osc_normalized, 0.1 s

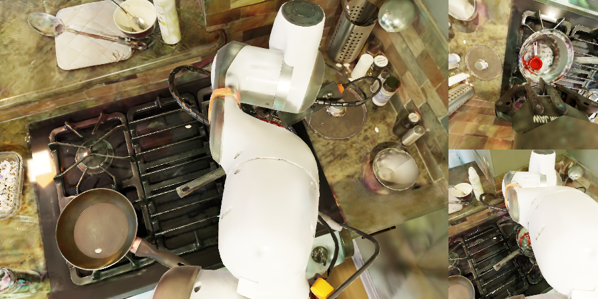R 516 -258 216, 0 3 -100, -23 97 3, 28. Camera 145 -30 1041, 35 -10 -93, -27 -96 0

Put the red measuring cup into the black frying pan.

[-0.004, 0.025, 0.000, -0.002, 0.004, -0.003, 0.35]
